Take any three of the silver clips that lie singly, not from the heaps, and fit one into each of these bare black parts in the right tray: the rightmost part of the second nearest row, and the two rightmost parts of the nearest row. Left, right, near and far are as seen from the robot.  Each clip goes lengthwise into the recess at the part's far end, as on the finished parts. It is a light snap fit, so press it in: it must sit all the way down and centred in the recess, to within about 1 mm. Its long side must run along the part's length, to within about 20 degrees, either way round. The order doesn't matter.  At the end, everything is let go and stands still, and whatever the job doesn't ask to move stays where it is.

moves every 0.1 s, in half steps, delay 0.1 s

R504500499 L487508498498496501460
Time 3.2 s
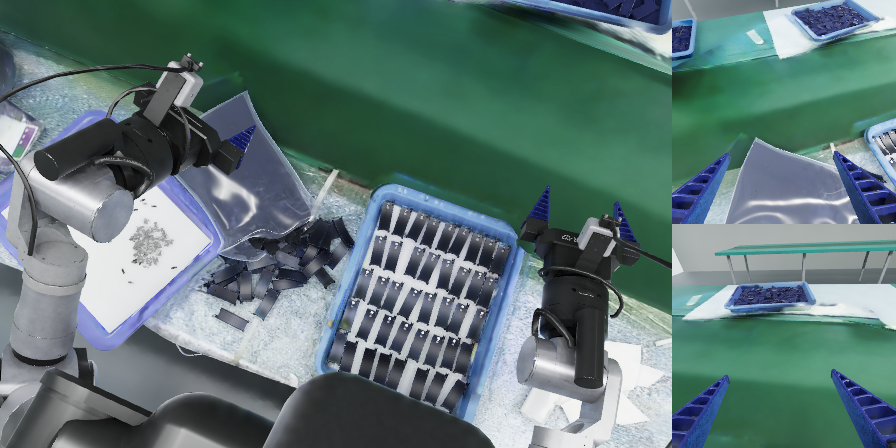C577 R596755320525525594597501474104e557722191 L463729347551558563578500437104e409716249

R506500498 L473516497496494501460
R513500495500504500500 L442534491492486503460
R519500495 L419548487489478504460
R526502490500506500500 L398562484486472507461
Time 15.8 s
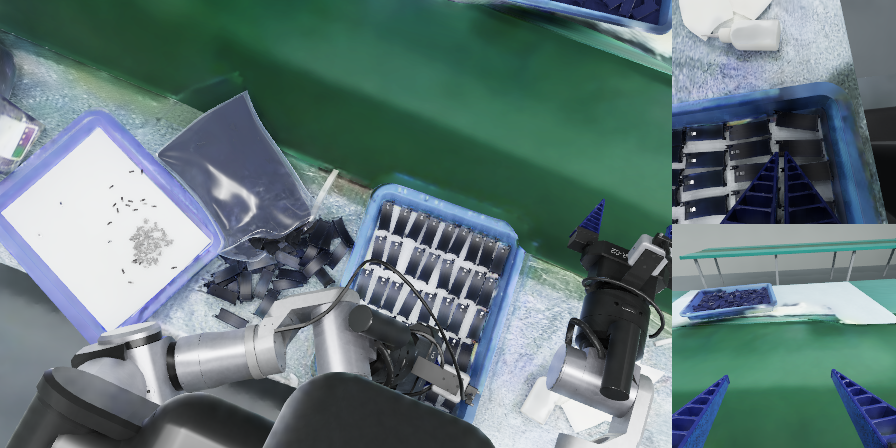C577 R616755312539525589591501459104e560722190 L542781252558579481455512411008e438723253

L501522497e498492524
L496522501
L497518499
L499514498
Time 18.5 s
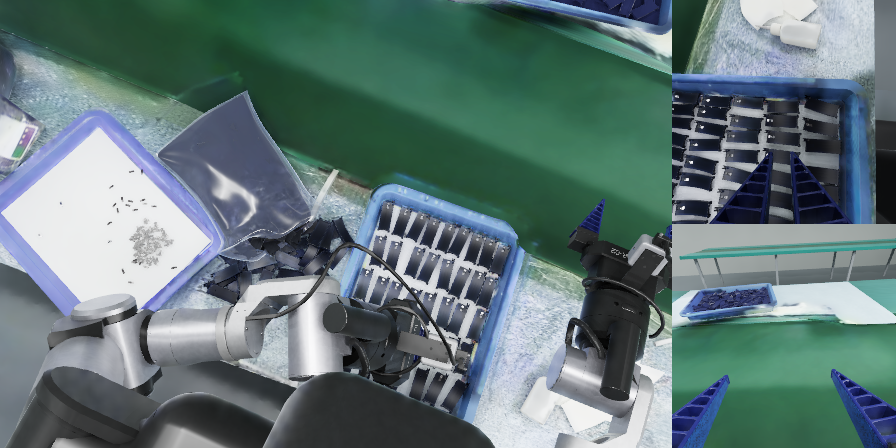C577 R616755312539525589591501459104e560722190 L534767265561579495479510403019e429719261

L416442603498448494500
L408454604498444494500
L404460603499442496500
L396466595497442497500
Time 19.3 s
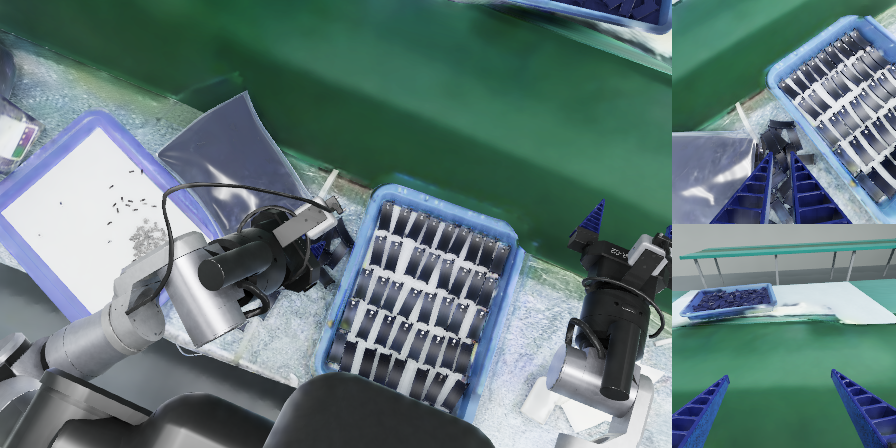C577 R616755312539525589591501459104e560722190 L493752305549577541558506419019e407714248

L368498565497438497500
L366506553497440497500
L362514548499440496500
L362528535497440497500
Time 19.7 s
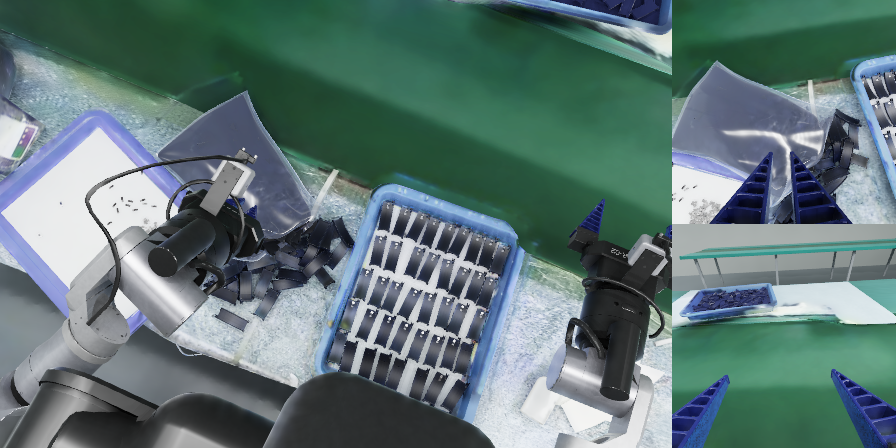C577 R616755312539525589591501459104e560722190 L469752317531578555585503447019e403713239

L360538525497442499500
L365554515497446499500
L369568507497450497500
L381584501495458498500
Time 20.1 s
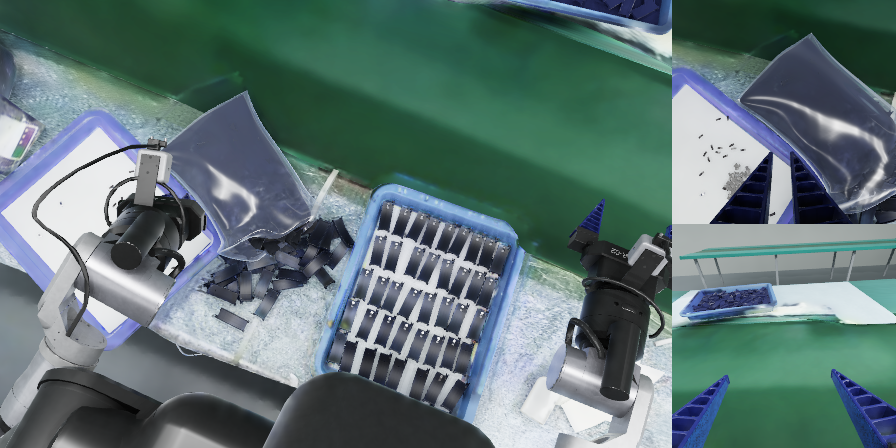C577 R616755312539525589591501459104e560722190 L438761324506578562600501490019e403713226

L393594499496466499500e523508470
L422590501498476501500e520510484
L443582502498484501500
L469560503499492498500
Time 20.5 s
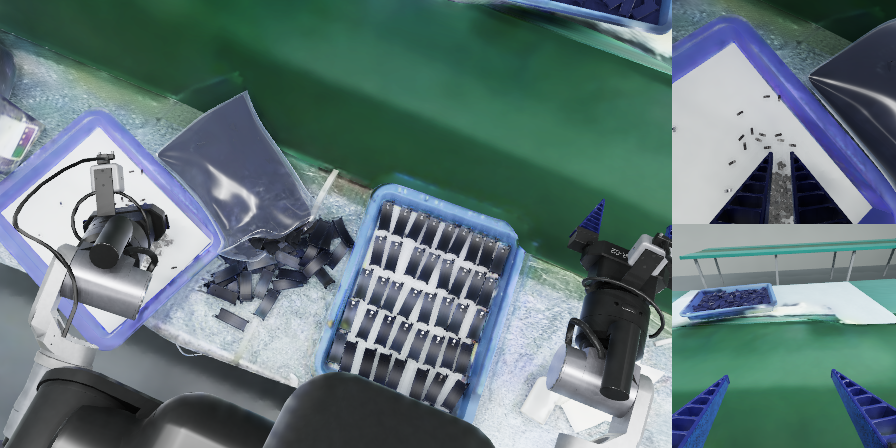C577 R616755312539525589591501459104e560722190 L419779324493579561599500512019e407714221

L483540506
L494516506
L499504503
L501496504
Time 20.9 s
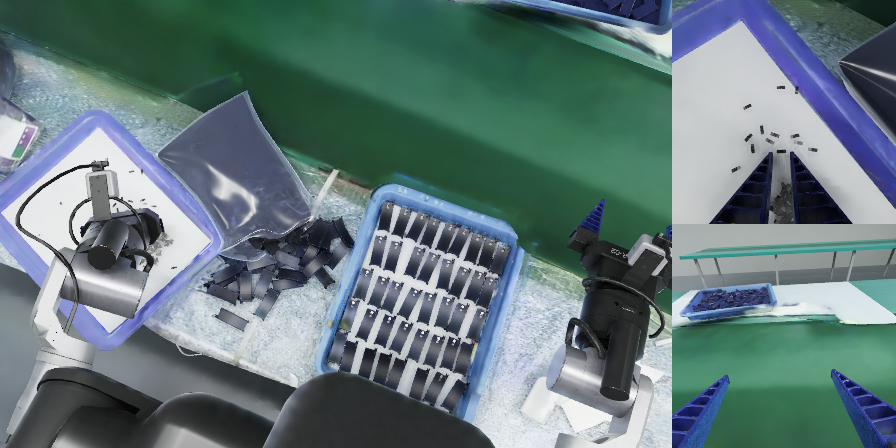C577 R616755312539525589591501459104e560722190 L415787325491580560599500514019e407715222

L501496504
L501498504
L501498504
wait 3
L500502500500496500500
L498506501498490501500
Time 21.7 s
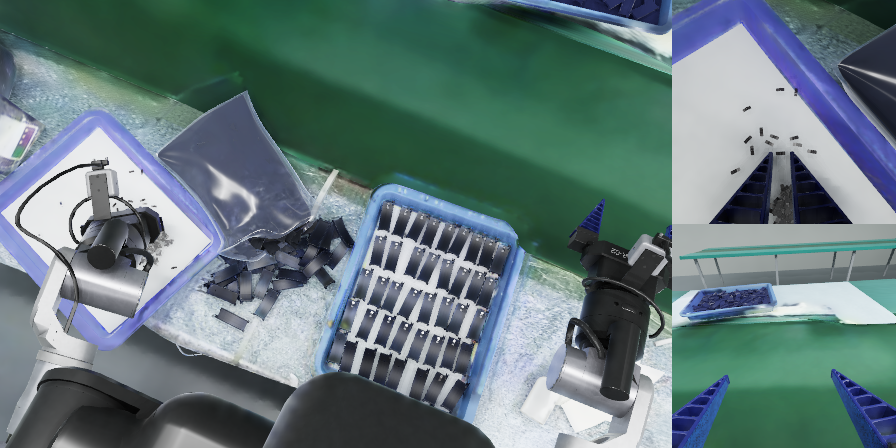C577 R616755312539525589591501459104e560722190 L415786325492579560599499514019e407715222

L499508498498492501500
L500506500
L499506496500500500487e488494502
L501504496500500500487e485492501
